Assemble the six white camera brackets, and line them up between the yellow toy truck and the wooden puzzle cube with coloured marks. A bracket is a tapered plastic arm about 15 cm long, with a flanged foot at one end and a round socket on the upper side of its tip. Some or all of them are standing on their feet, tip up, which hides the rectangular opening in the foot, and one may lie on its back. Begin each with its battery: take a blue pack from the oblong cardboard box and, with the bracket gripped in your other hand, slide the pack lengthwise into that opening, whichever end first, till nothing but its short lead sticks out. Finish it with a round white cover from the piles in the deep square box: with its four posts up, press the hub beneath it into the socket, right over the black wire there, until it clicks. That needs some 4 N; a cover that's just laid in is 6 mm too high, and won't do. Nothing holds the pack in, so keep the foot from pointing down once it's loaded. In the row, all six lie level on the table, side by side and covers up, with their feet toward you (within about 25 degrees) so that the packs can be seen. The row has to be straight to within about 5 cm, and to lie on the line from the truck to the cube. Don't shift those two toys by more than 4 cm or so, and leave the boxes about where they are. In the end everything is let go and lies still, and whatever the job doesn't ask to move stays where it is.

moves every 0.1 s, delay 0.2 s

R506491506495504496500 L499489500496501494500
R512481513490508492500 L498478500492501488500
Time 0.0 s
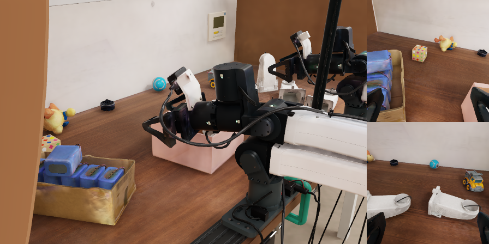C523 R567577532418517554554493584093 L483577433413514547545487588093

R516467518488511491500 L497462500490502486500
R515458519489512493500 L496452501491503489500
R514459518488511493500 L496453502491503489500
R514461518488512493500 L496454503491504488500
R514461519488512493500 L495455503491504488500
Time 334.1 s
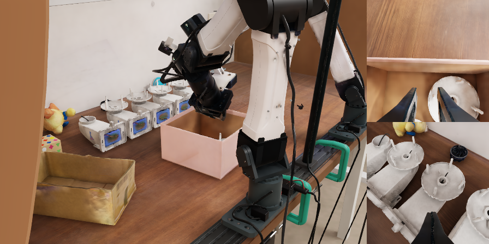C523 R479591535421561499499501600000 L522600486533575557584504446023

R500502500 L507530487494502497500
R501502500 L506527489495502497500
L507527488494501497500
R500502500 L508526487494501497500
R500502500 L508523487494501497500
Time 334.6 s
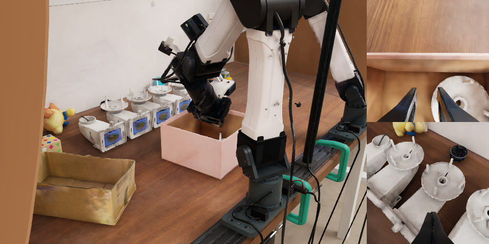C523 R479591535421561499499501600000 L522606486534576556584503445023

R500502500 L508524487494501497500
L508525488494501497500
L508523487494501497500
L508520487494501497500
L508517488494501497500
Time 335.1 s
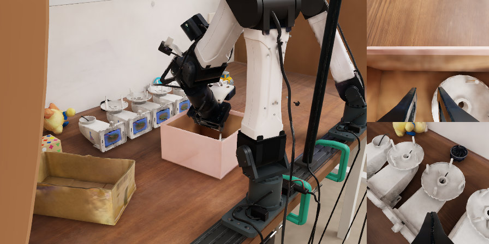C523 R479591535421561499499501600000 L522609486534576556583503445023

L507517488494501497500
L507517488494501497500
L507516488494500497500
L506515488494500498500
L505514488494500499500
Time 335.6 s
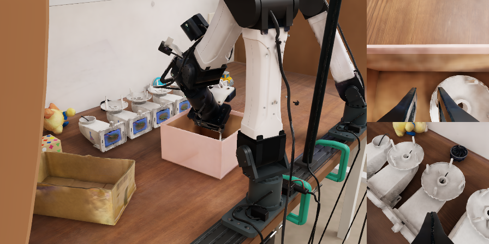C523 R479591535421561499499501600000 L522609486536575556583502444023

L501507495496500500500
L496494505502500502500
L496493506502500502500
L496494506502500502500
L496494506502500502500
L497494506503500502500
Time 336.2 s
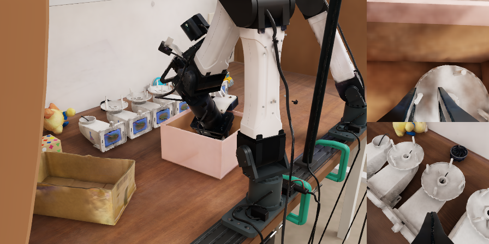C523 R479591535421561499499501600000 L524615482538578550583496444023

L498494505
L499495504
L499495504
L498495504
L498496503
L499497502
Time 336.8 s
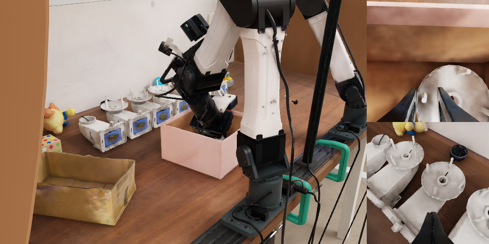C523 R479591535421561499499501600000 L524614482537578551583497444023

L500498501
hold
hold
hold
L501500500500500499491
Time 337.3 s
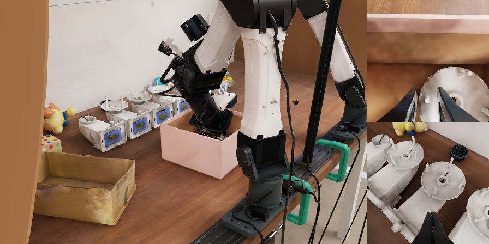C523 R479591535421561499499501600000 L523613483536578552583498444023

L501500500500500499491
hold
hold
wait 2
L501500500500500500486
L501500500500500500486
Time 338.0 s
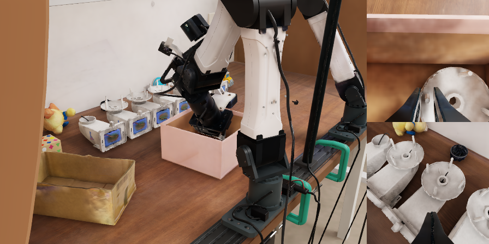C523 R479591535421561499499501600000 L523613483536578552583498444014

hold
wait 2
L499491501501500500497
L498482502502500501497
L494471500501500500497
L491465498499500499497
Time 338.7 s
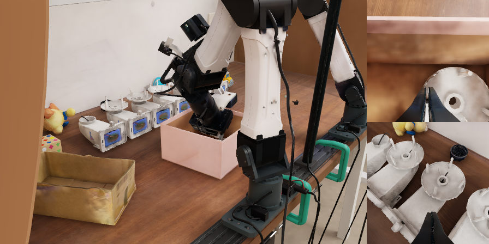C523 R479591535421561499499501600000 L523611483536578552583499444004

L487460498
L486458500
L489468501503501501497
L493467502503501501497
L496465499
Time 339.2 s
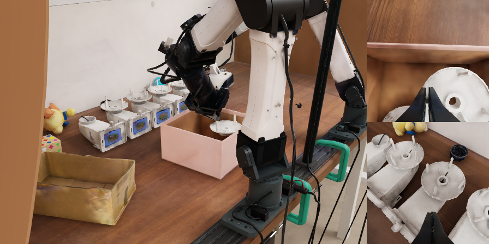C523 R479591535421561499499501600000 L519596483536578551583497445004

L496464500
L494460502503500501497
L495460500
L495466501
L481475503502494501497
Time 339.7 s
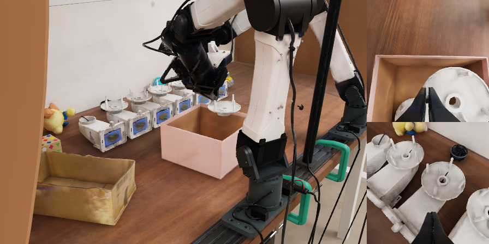C523 R479591535421561499499501600000 L519582482537578550583497444004

L468484504501488500497
L473491502500489499497
L470500502498487498497
L465507503497485497497
L459509505497483497497
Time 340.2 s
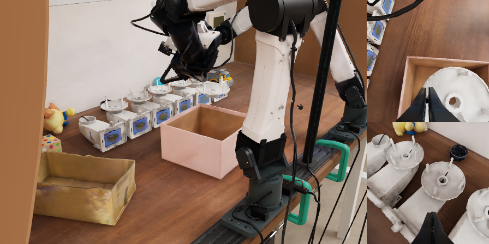C523 R479591535421561499499501600000 L510573484529576558588502452004

L456510505497481497497
L454510505496480497497
L455510504496481498497
L454511504496480498497
L452512503496479498497
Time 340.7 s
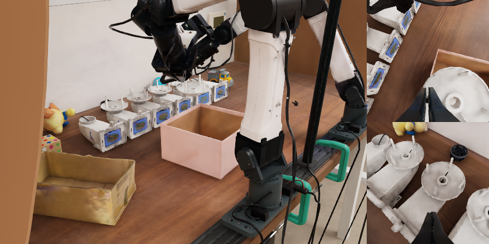C523 R479591535421561499499501600000 L494573487517575564596501472004

L453512503496480497497
L453513502496479497497
L451513502496479497497
L453513502496479497497
L452513502496479497497
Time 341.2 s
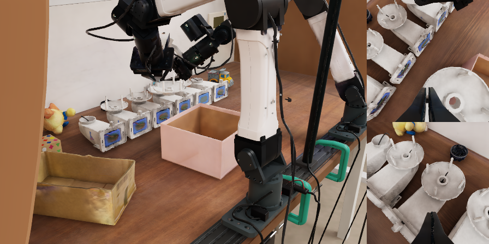C523 R479591535421561499499501600000 L477574490503574567600501495004

L451513501496478498497
L452513500497479498497
R493501487 L453514499497479497497
R485501474 L454515499496479497497
R478501465 L453515500496479497497
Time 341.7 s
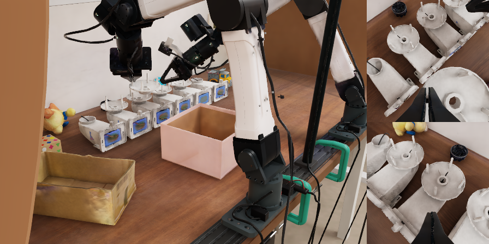C523 R479591535421561499499501600000 L460575493488574566599500517004

R480497470 L463514498496483498497
R480493473 L462514497497482498497
R478493474501503502500 L459514498497481498497
R475494468501503502500 L453514499497480499497
R481496473 L462516496497483498497
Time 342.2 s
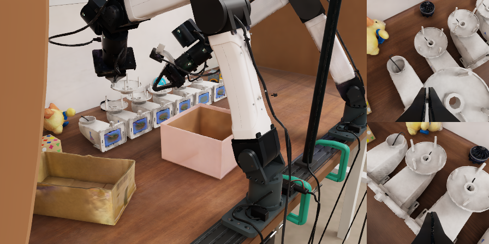C523 R471593523422562498498500600000 L447576495477574563594499535004

R482497473 L462516496497483498497
R480496474499503501500 L459515497497481498497
R476496468 L454516498497480498497
R482497472 L464518494496483498497
R482497472 L470526493496485497497
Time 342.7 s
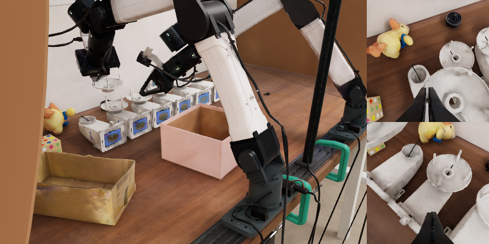C523 R463593510421562498498500600000 L433576498466573559586499551004

R481496473 L473531495496487497497
R479496471 L472533497496488498497
R483496472 L474531496496490498497
R487501479 L478531496496492498497
R490503488 L481529496497493499497
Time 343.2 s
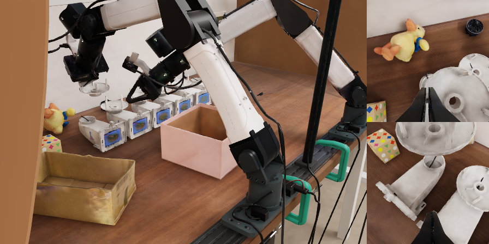C523 R455594497421562498497500600000 L425582499461574555580498560004

R492505492 L484529496497494499497
R493505493 L486529495496495499497
R493502492 L488528494496495499497
R493499491 L488526494496495499497
R493498492 L489526494496495499497
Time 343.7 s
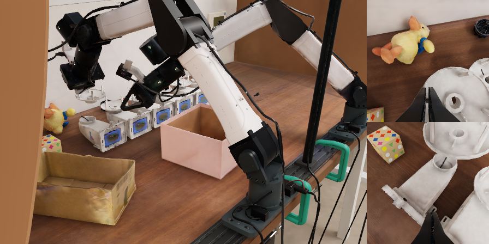C523 R453598494422563499499500600000 L422587501460574554579498561004

R493498492 L489527494496496498497
R493499492 L489528494496496498497
R494497493 L490524494496496498497
R495495494 L490519493496495499497
R495492495 L490516493497495500497
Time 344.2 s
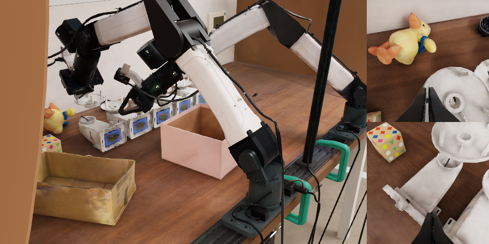C523 R452601493422563499499500600000 L421591502461575554579498561004

R495492495 L490515493497495500497
R495492495 L492516493497496499497
R496493495 L493517492496496499497
R497494496 L493515493497496499497
R498497498 L495510494498497499497
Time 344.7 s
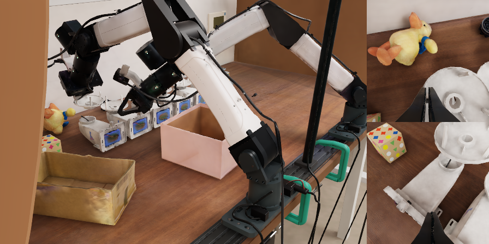C523 R451600492422562499499500600000 L420592501460575553578498562004

R499498500 L497504497
hold
hold
hold
hold
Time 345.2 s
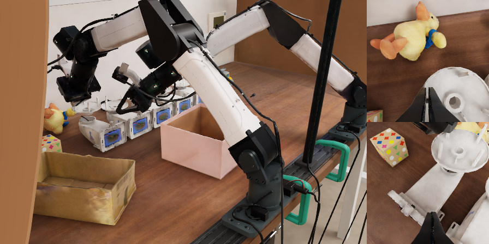C523 R451599491421561500499500600000 L418595500459576550576499565004

hold
R499503498 L499506501499501499497
R497505495 L498513501498500498497
R498508495 L499516499498500498497
R499508496 L502516498497500497497
R500508498500500498500 L503512498498501497497
R501509500 L502509498
R502510500 L502507498
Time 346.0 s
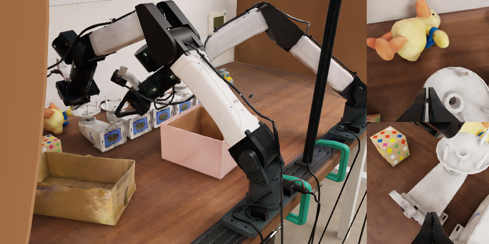C523 R450601490421561499499500600000 L417599500460577549576499565004

R503511500500500497500 L502507498
R503512500500500497500 L502507498
R503513500500500497500 L502506498
R511533500501500492500 L504516495497500497497
R518552501501500487500 L507526493495500495497
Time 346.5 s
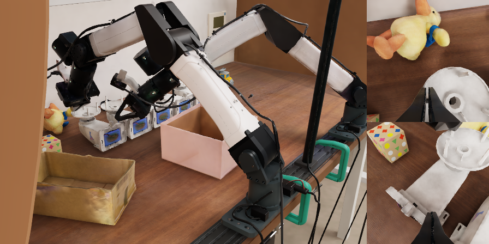C523 R450604490422563500499500600000 L417599500460577549576499565004

R527572501501500482500 L512544489492500491497
R536592502502500477500 L518562484489500488497
R546612502502499471500 L523577481487501485497
R556629503502499467500 L529588476485501483497
R558630503502499467500 L535600471482501480497
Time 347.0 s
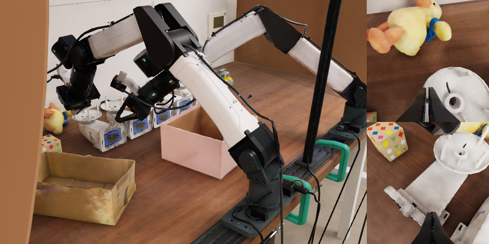C523 R449604490422562500500500600000 L418602500462579548576498565004

R559631503502499466500 L542613466479501477497
R558627503502499467500 L540609467479500479497
R558626503502499467500 L539607468479500480497
R558624503502499467500 L540606468479500480497
R558624502502499467500 L540606467479500480497
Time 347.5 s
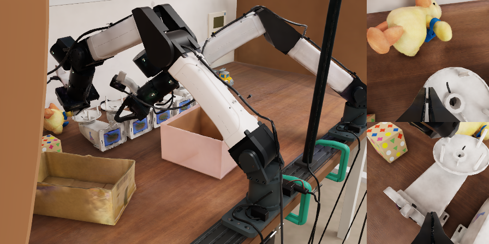C523 R449604490421562501501500600000 L417603500463579549576496565004

R558624502502499467500 L540606467479501480497
R558624502502498467500 L540606467479501480497
R555618502501498469500 L532587474482501484497
R552612502501498470500 L524569481486500488497
R542595501501498475500 L518550486489500492497
R531577501501499480500 L512532491492500495497
R523557500501499485500 L509519494494500497497
R516539499500498489500 L505504498497500500497
R511526499500498492500 L503501499497500501497
R507513499500498496500 L502498500498500502497
R507514499500498495500 L503498500
R509516499500498494500 L503498500
R509516499500499494500 L503499500
R509516499500499494500 L503499500
R509517499500499494500 L503499499
R509516499500498494500 L503499499
R508515499500498495500 L502499498
R507514499500499495500 L501499498
R507514499500499496500 L501499498
R506513500500499496500 L501500498
R506513500500499496500 L500500498
R505511500500500497500
